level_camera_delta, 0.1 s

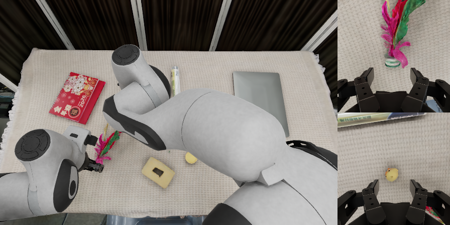R -100 754 314, 0 100 0, -8 0 -100, 56. L -270 752 92, 0 100 0, 96 0 -28, 64. Camera 846, 1 93 36, 100 -1 0

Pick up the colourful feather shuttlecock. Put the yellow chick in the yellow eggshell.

R500500501500493500501 L500509504500500500501
